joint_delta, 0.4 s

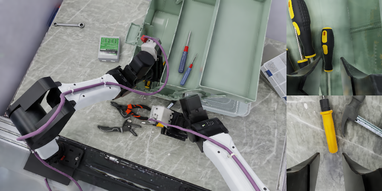R joints 36 97 57 -37 -21 -55, 233 -95 37, -4 41 -91, 100 6 -2, 38. L joints -31 114 63 15 -2 -36, 431 27 49, 71 -39 -58, -10 -88 46, 32. Camera 160 16 763, 20 6 -98, 33 -95 1

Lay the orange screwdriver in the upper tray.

R509522484553505525499 L500500500500500500501
